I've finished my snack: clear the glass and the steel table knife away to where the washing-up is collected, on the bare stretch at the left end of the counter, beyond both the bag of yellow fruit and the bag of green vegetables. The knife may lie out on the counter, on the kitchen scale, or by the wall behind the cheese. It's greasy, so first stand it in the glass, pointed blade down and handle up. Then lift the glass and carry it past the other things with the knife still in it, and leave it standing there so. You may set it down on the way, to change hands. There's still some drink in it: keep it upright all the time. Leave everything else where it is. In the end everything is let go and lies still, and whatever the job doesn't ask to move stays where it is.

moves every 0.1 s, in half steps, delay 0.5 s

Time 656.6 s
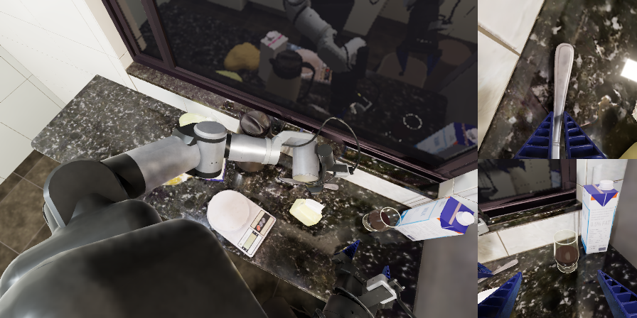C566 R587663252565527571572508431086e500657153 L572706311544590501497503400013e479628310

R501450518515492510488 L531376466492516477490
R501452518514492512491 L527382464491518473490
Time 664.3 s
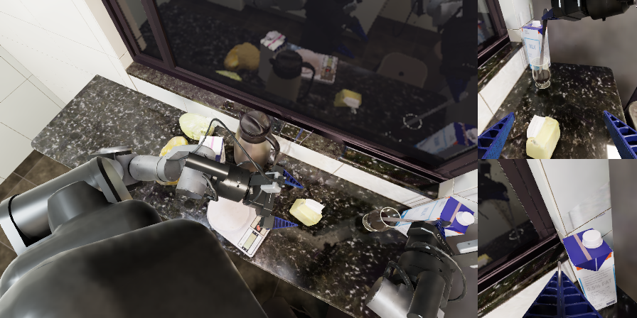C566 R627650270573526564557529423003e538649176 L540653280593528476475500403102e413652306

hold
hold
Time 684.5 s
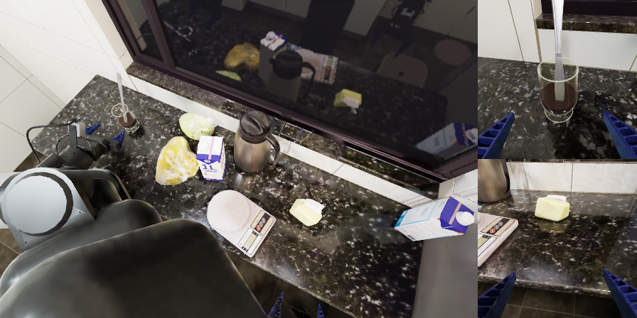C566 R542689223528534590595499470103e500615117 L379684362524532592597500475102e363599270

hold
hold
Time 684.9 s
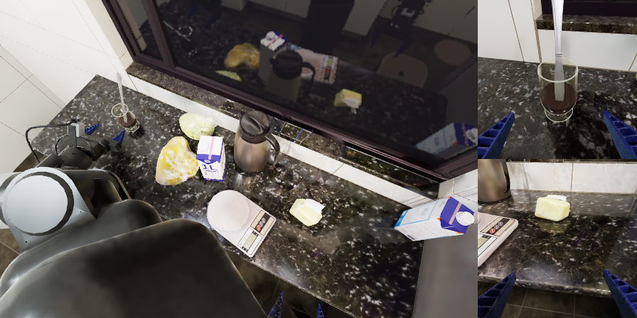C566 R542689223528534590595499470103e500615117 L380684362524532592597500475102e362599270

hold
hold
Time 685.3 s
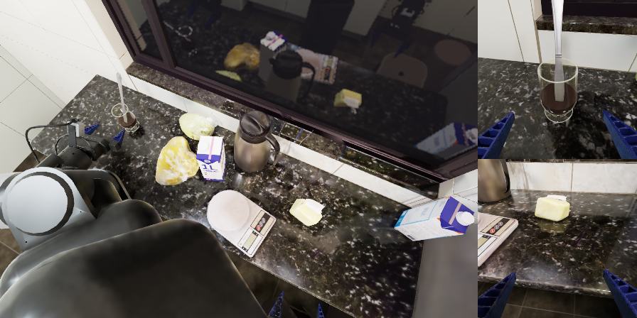C566 R542689223528534590595499470103e500615117 L380684362524532592597500475102e362598270

hold
hold
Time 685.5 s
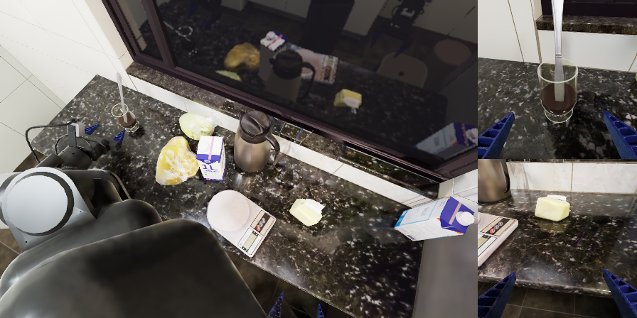C566 R542689223528534590595499470103e500615117 L380684362524532592597500475102e362598270

done
